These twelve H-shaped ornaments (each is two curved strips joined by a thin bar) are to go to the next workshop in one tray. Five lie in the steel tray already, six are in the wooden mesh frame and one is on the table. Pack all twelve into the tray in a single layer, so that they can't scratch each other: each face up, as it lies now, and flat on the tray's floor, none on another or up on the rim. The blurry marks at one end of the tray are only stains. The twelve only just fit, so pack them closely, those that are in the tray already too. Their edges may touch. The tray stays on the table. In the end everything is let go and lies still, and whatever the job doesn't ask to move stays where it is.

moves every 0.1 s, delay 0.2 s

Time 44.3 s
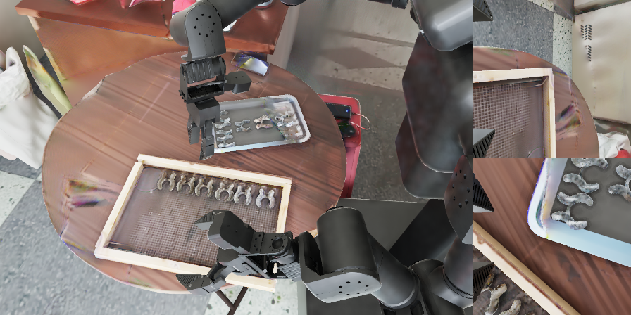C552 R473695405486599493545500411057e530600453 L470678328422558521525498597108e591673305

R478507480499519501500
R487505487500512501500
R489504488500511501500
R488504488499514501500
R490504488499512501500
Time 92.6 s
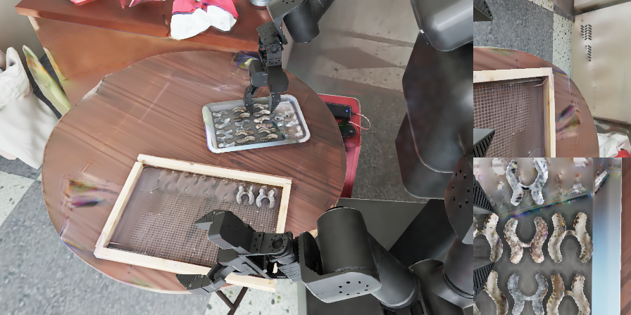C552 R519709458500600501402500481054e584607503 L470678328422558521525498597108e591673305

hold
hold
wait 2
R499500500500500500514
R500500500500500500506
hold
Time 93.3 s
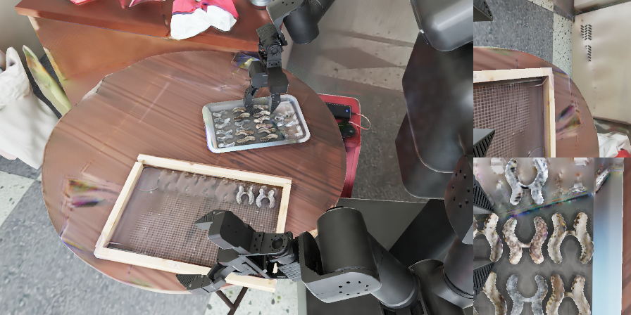C552 R519709457500600501402500481055e584607503 L470678328422558521525498597108e591673305

hold
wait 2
R500488499
R500476499
R495476492499496501500
R493484484499492501500
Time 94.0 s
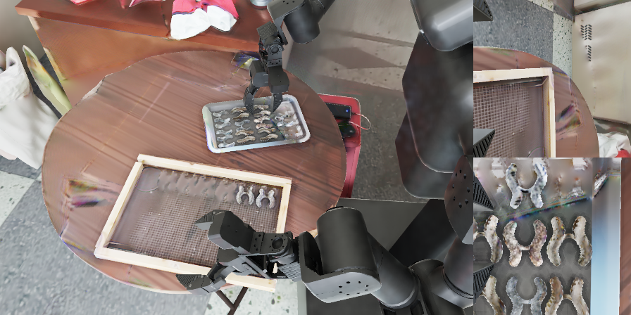C552 R520706457501600501402501480060e584607502 L470678328422558521525498597108e591673305

R493489474500488500500
R492489467500486500500
R492489464499484501500
R492491465499484501500
R493493466500485500500
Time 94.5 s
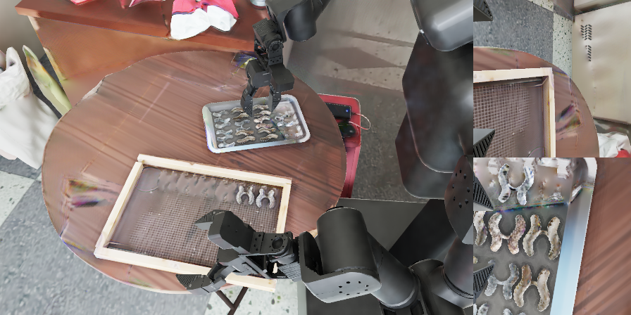C552 R517700445500600500408501460060e579608501 L470678328422558521525498597108e591673305

R492493466500485500500
R491494466500485501500
R491495466500485501500e478513485
R493496465500485500500e477514484
R493498464499485500500
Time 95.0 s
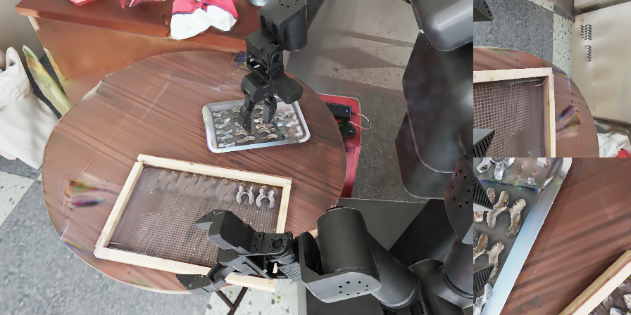C552 R514697428500600501423501436060e567612495 L470678328422558521525498597108e591673305

R492498465500485500500
R491498466500485500500
R491499466500485501500
R492501467500486501500
R492502466500485500500
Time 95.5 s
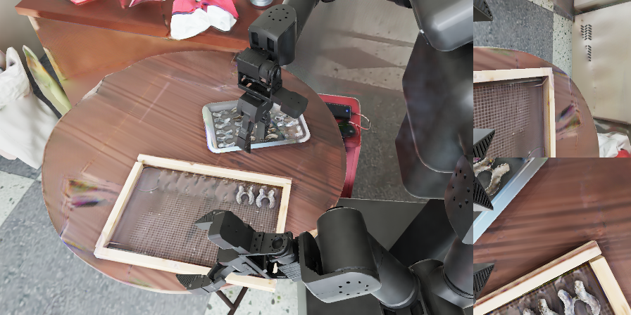C552 R511696411500600500441500419060e556616486 L470678328422558521525498597108e591673305

R492502466500485500500
R491502466500486500500
R492503469501486500500
R495502481501491500500
R495502484500493500500
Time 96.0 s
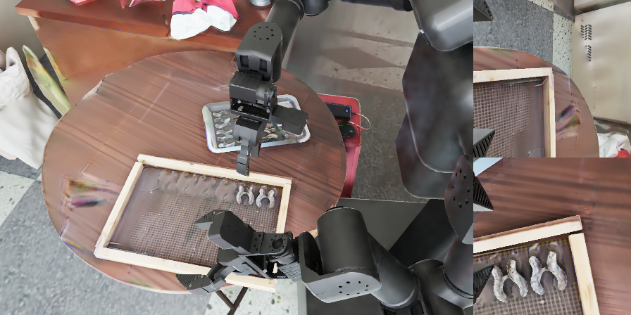C552 R507698392500600500467500406060e544618473 L470678328422558521525498597108e591673305

R495503484500493500500
R496502484500493501500e488494485
R496502487500495501500e490492487
R496501490501495500500
R497501491500496500500
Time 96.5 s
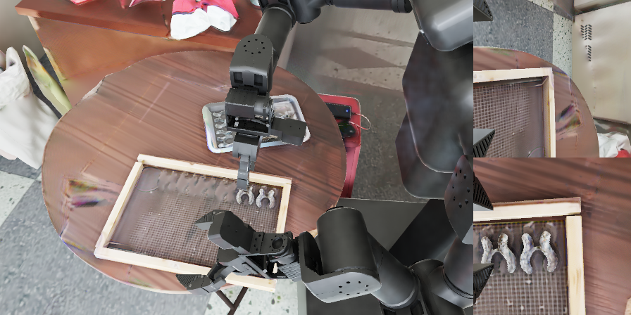C552 R506699385500600500478500402060e539618465 L470678328422558521525498597108e591673305

R498501494
R498502496500498500500
R498502494500497500500
R497501494500497500500
R497501495
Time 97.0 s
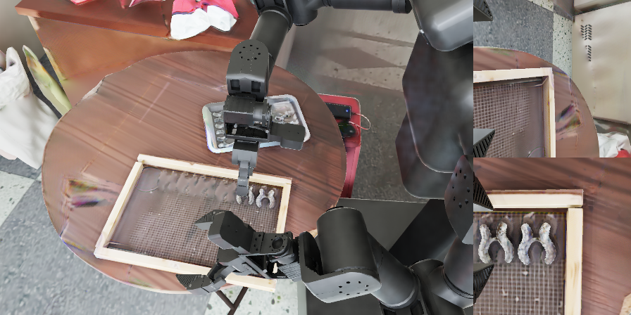C552 R506700381500600500483500401060e537617461 L470678328422558521525498597108e591673305

R497502496500498500500
R499501498
hold
R498499500
R498499500
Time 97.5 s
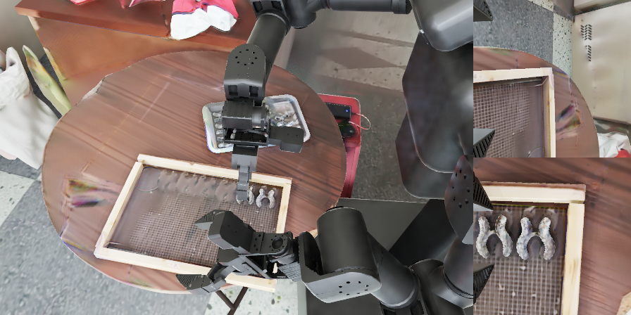C552 R505701379500600500487500401060e536617459 L470678328422558521525498597108e591673305

hold
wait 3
R500503500500499500508
R501506500500498500508
R501508500501498500506
R502508500501498500500
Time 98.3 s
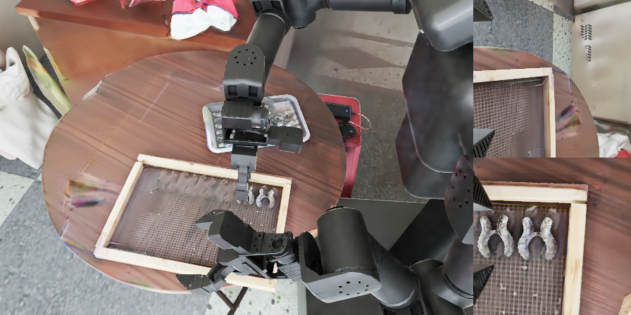C552 R504702379500600500488500401065e536617458 L470678328422558521525498597108e591673305

R503508500500497500500
R503509500
R502509500500498500500
R502508500500497500500
R502508499
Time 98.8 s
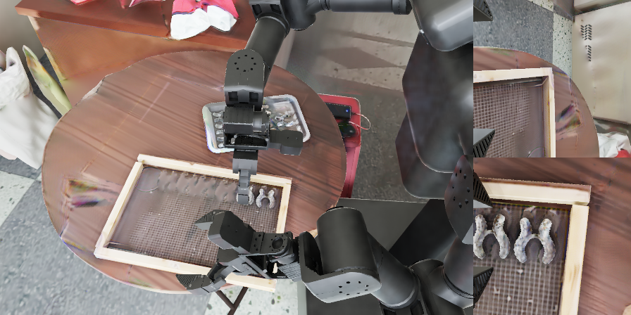C552 R505705379499600500492500400067e536618457 L470678328422558521525498597108e591673305

R501509499
R502509499
R501508499
R501505499
R501503500
